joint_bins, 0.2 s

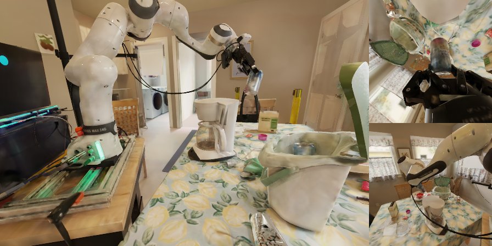R joints 47 33 -36 -82 -23 119 46, 742 119 425, 34 -54 -77, 38 83 -41, 64. Camera 268 -629 407, 12 96 -27, 99 -14 -4

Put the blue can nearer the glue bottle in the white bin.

120 124 130 124 131 129 112 185
